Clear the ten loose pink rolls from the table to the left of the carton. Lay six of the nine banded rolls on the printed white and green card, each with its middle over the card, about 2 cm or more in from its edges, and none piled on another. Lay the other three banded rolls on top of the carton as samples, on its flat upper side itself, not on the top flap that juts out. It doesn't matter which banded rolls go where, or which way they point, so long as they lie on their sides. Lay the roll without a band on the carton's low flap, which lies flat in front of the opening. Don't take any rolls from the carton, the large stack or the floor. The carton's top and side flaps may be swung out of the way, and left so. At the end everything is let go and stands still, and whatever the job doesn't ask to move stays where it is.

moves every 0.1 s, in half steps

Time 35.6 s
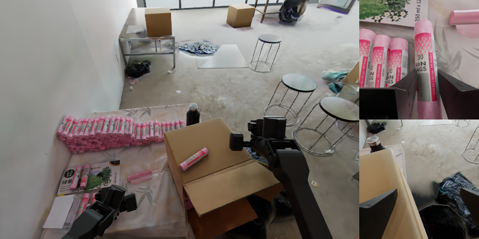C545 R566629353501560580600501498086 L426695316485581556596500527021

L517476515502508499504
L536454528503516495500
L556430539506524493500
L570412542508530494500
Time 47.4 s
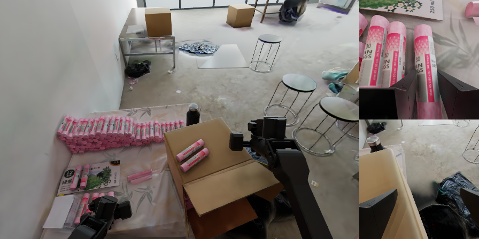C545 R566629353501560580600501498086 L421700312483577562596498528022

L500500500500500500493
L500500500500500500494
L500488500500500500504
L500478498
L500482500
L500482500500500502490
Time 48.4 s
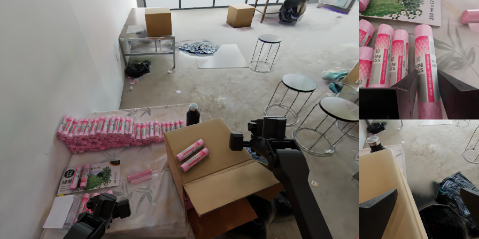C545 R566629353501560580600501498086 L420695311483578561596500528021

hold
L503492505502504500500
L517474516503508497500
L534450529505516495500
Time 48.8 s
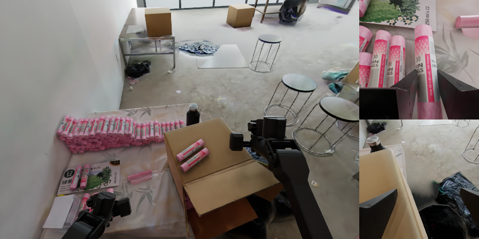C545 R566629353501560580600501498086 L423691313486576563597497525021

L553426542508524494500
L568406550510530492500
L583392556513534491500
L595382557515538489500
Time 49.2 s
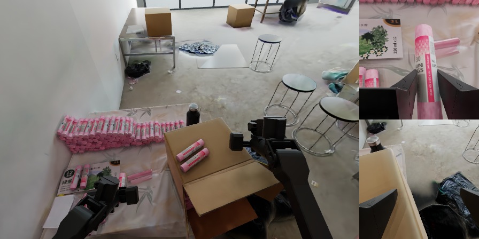C545 R566629353501560580600501498086 L437673323504573569600491504021

L602380554515540489500
L605380551515542491500
L606384545515540491500
L602392536515538491500
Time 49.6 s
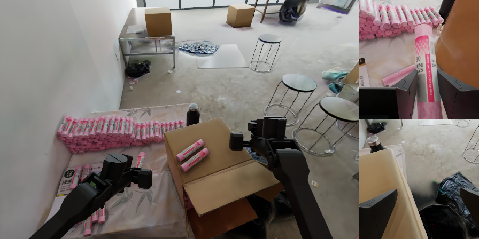C545 R566629353501560580600501498086 L458649333528565571596485475021

L594406530515534491500
L577422521512528493500
L559444513509520496500
L535464507507512498500
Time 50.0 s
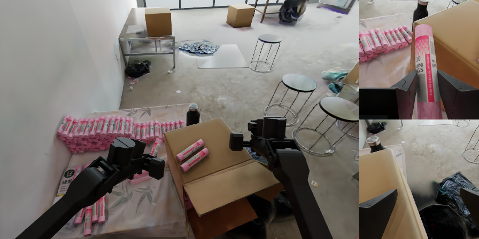C545 R566629353501560580600501498086 L472635337544558569589484457021

L514488503
L504498501
hold
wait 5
L503498503500502502500
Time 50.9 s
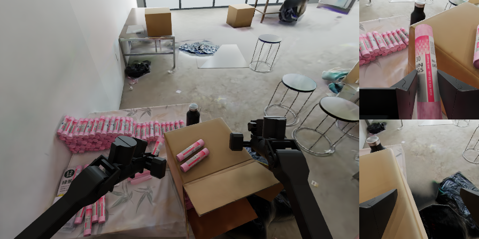C545 R566629353501560580600501498086 L473635337545557569588484456021

L511494507499506504500
L522486512498510508500
L533482515497516512500
L543478519497520514500
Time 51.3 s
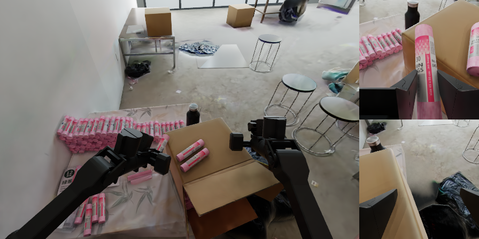C545 R566629353501560580600501498086 L478632340547561564585488449021

L550482521496524516500
L556482524496526516500
L558490525496526517500
L556492522496526516500
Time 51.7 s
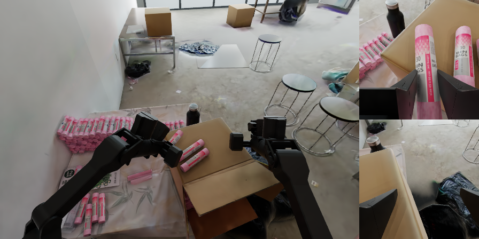C545 R566629353501560580600501498086 L489629344550568553576496435021

L555496520494526515500
L551502519495526513500
L546506514497524512500
L537506509498520508500
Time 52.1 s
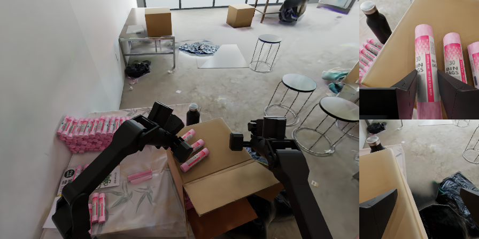C545 R566629353501560580600501498086 L499630347552574542563499423021

L529506507499516506500
L517506504499508504500
L505502503
hold
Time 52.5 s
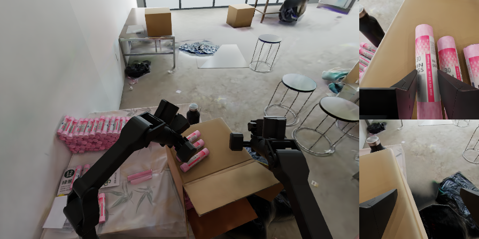C545 R566629353501560580600501498086 L502630348553576538559500419021

hold
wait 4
L500508500
L500514502
L500518502
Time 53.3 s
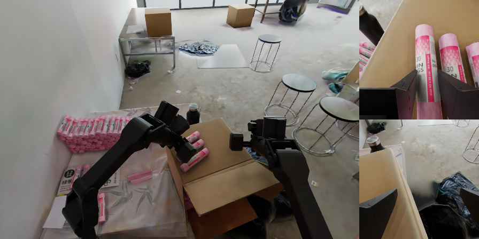C545 R566629353501560580600501498086 L502632348553576538559500419021

L502516500
L502508499
L500502500500500500514
L500502498498502500512
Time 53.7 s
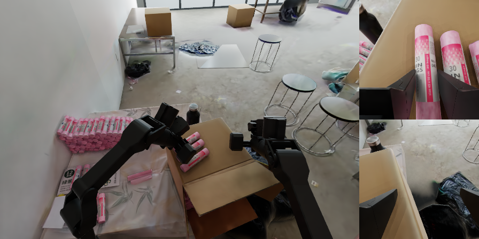C545 R566629353501560580600501498086 L502634348553576539559500419031

L500500500500500500507
L500502500
hold
hold
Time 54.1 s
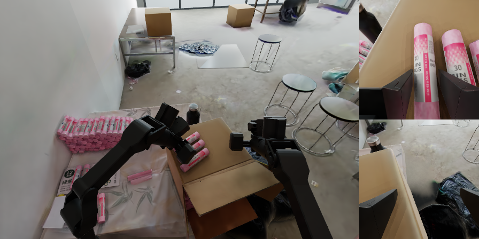C545 R566629353501560580600501498086 L502634348553576538559500419032

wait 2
L500488498
L500476500
L498472500
L499474498500500500512
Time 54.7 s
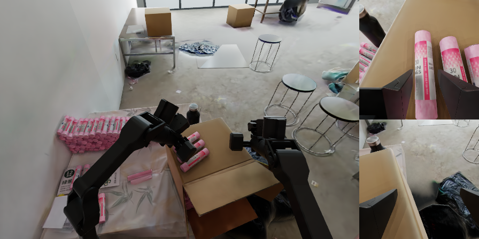C545 R566629353501560580600501498086 L502630348553576538559500419035

L500476500500500500512
L500484498500500500505
L498496500
hold
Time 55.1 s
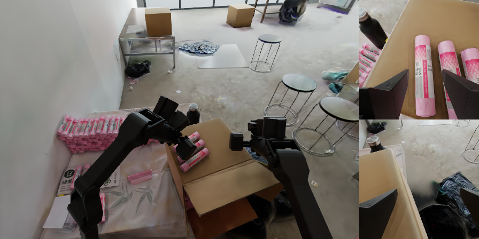C545 R566629353501560580600501498086 L502627348553576538559500419043

hold
hold
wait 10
L494500500498498500500
L472500495493494496500
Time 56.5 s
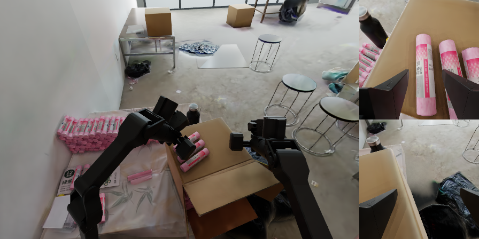C545 R566629353501560580600501498086 L500627348553576538560499420043

L443504490490486491500
L420510482484480488500
L411516476483476487500
L413520468483476487500
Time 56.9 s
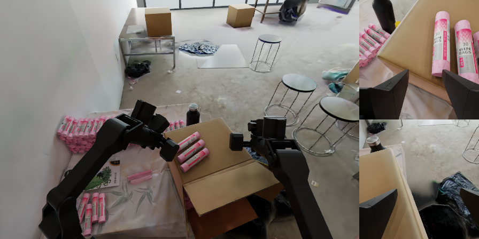C545 R566629353501560580600501498086 L485629344553576538570486430043

L422526466484478488500
L440524469488482489500
L462520480491488494500
L485508492497496497500
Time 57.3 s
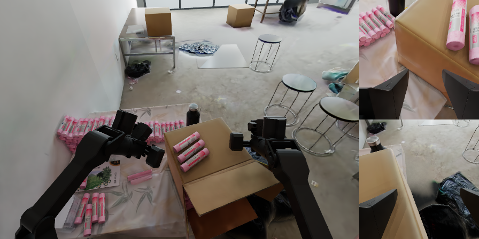C545 R566629353501560580600501498086 L474633339553575539577477440043

hold
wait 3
L493506502498498501500
L471526507495490505500
L443552513490478508500
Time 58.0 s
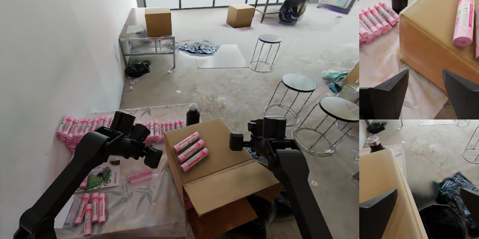C545 R566629353501560580600501498086 L471636340551577539579477444043

L414578514484468513500
L389594507482460516500
L371608495477454519500
L363618478472450520500
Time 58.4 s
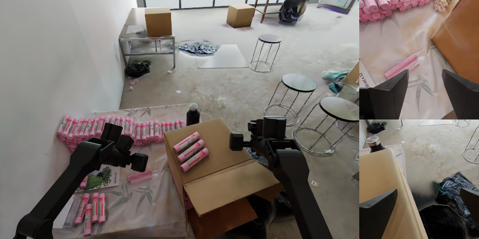C545 R566629353501560580600501498086 L448656340530587539594481471043

L362622457470450519500
L367622438471450517500
L379614424471452516500
L396604414471454516500
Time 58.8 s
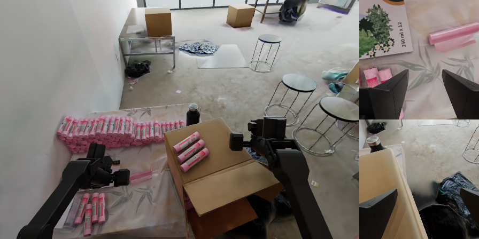C545 R566629353501560580600501498086 L423679327507596526599490508043

L415588413474460512500
L435574420477468509500
L458554438484476506500
L479530462491486504500
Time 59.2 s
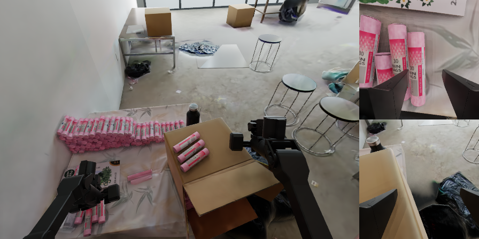C545 R566629353501560580600501498086 L412692313497599513596499529043

L489510485495494503500
L496500499
hold
hold
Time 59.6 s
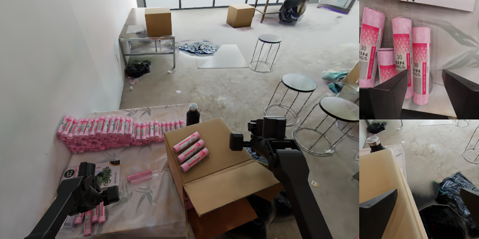C545 R566629353501560580600501498086 L411692312496599511595500530043

hold
L498510500500498500491
L498520500500498500491
L500524500
L500522502
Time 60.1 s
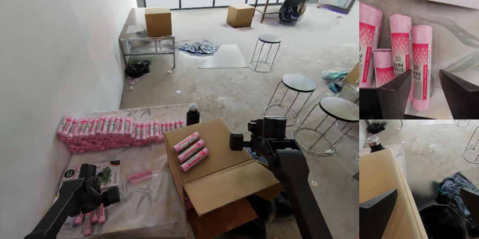C545 R566629353501560580600501498086 L411696312496599511595500531035

L500514500
L504512501
L508514502
L506512501
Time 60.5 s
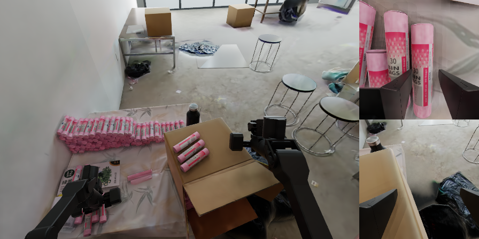C545 R566629353501560580600501498086 L412698312496599511595500531034

L504510501
L504510501
L504512501
L503506503502500500481
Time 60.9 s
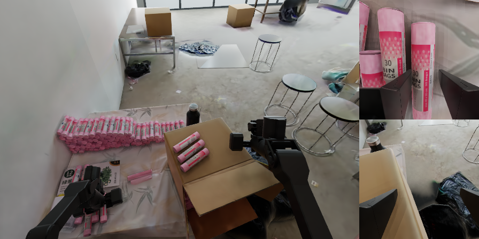C545 R566629353501560580600501498086 L412700312496599512595500531029

L502502500500500500481
L500500500500500500491
L500500500500500500493
L500500500500500500494
L500500500500500500494
L500488500500500500504
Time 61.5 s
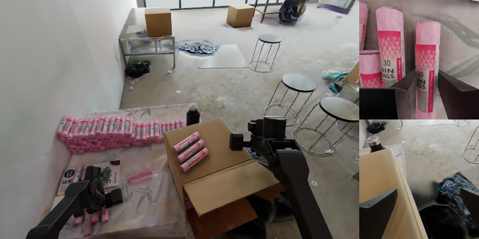C545 R566629353501560580600501498086 L413700312496599512595500531022

L500476500
L500470500
L500472500
L500484502
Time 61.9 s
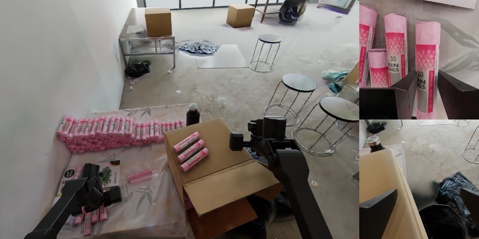C545 R566629353501560580600501498086 L413695312496599511595500531022

L500494502
hold
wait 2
L496494509
L486488532500502500500
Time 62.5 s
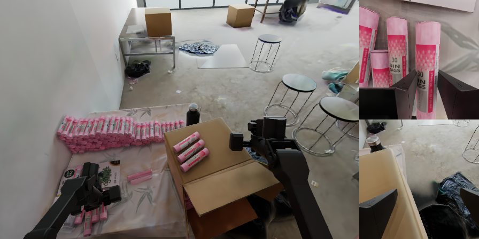C545 R566629353501560580600501498086 L412694314496599512595500531022

L471478565500506500500
L455476590500508500500
L439480604502510500500
L425490609502510500500
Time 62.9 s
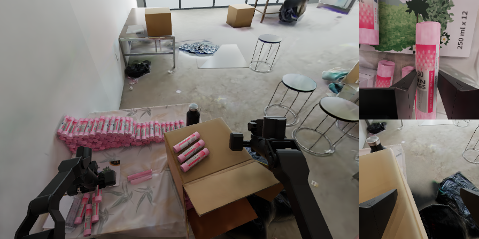C545 R566629353501560580600501498086 L402690332496599512597500526022

L422502604500510500500
L424512590500508500500
L436516568
L459514541500504500500
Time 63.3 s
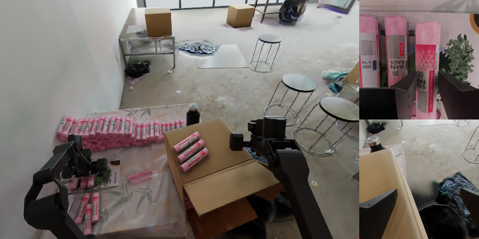C545 R566629353501560580600501498086 L388693348497599512598500521022

L484506517
L497500503
hold
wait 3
L500508500
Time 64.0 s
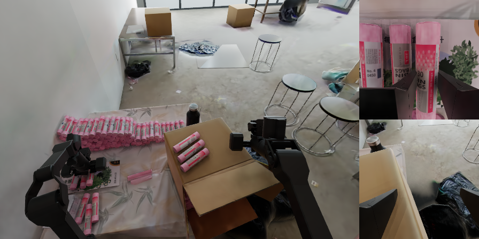C545 R566629353501560580600501498086 L386694349497599512598500521022

L500516500
L500520498
L500518500
L500512502
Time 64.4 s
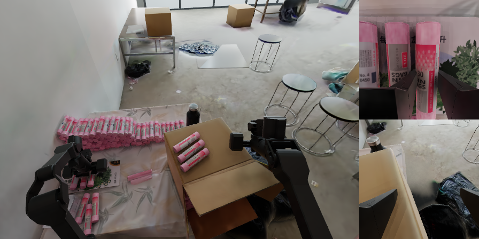C545 R566629353501560580600501498086 L386697349497599512598500521022

L502504500500500500514
L500502498500500500511
L500500498500500500507
hold
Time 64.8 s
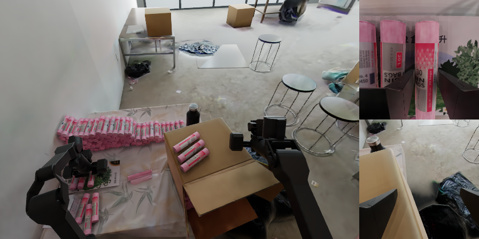C545 R566629353501560580600501498086 L387697349497599512598500521031

hold
hold
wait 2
L500488500
L500476500
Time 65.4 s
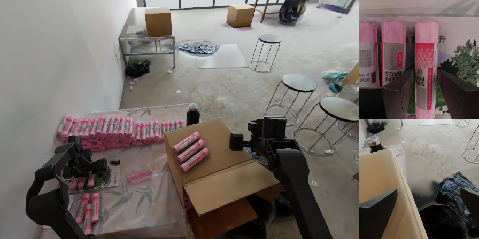C545 R566629353501560580600501498086 L387696349497599512598500521032

L500476500
L500476500500500500512
L500476500500500500512
L502482500500500500505
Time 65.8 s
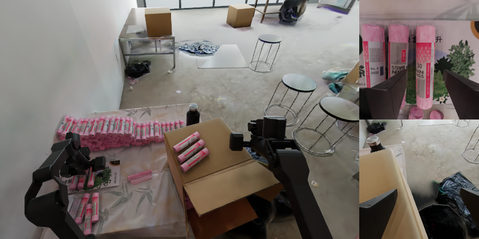C545 R566629353501560580600501498086 L387691349497599512598500521045

L500494500
hold
hold
hold
L504498493
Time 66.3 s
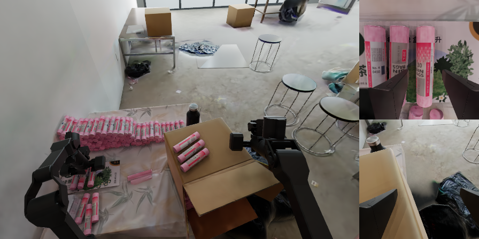C545 R566629353501560580600501498086 L387690349497599512598500521044

L516494471500498500500
L531490442500494500500
L542492416500492500500
L548498399500490500500
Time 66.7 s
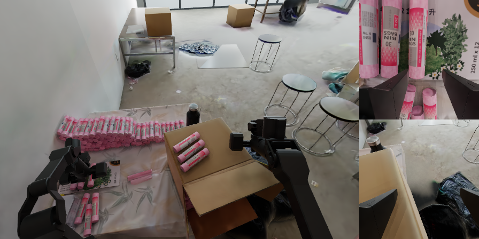C545 R566629353501560580600501498086 L393688336497599512597500524044

L550506391498490500500
L547514396500490498500
L542522407500492500500
L533524426500494500500
